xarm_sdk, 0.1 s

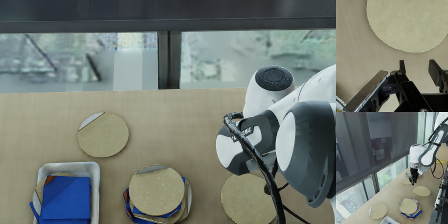R 578 -14 56, -1 -1 -100, 14 99 -1, 40. Camera -10 190 1211, 53 0 -85, -1 -100 0
arm.set_servo_cartesian([577.6, -14.0, 56.2, -179.4, -0.2, 172.1])
arm.set_gripper_position(380)

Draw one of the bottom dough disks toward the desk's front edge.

arm.set_servo_cartesian([576.5, -10.9, 57.4, -180.1, -0.3, 173.5])
arm.set_gripper_position(386)
